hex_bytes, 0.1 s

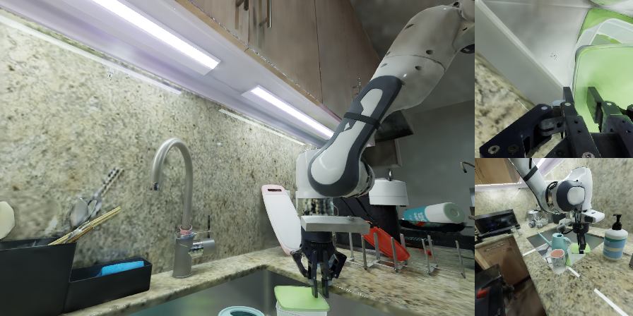R 204 205 516, 0 100 -1, -100 0 1, 21. Camera 200, -1 -22 98, 100 -3 0

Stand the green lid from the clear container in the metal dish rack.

800800800800800800C2E
